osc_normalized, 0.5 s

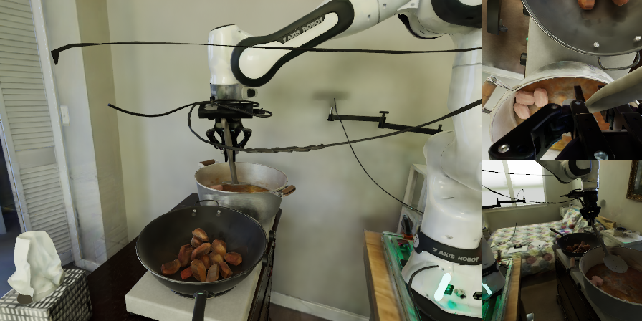R 570 16 342, -1 -17 -98, 96 28 -6, 20. Camera 287 678 537, 34 -90 -27, -93 -36 4

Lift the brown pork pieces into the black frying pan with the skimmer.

[-0.031, -0.070, -0.487, -0.184, -0.055, 0.019, 1.00]
